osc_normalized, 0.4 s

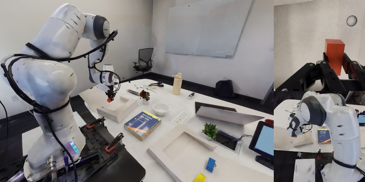R 455 385 107, -1 12 -99, -16 98 12, 30. Camera -16 -464 644, 63 64 -44, 70 -71 -2

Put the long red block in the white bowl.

[0.190, -0.317, -0.004, -0.016, -0.013, 0.104, 0.99]
